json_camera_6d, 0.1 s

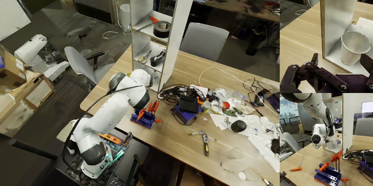R -33 -148 1384, 0 -45 89, 100 2 1, 83. Camera 1236, 1 -55 -83
{"arm": {"position": [-0.033, -0.148, 1.384], "rotation": [0.020, -0.892, -0.451, 1.000, 0.017, 0.011], "gripper": 0.083}}

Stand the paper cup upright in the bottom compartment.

{"done": true}
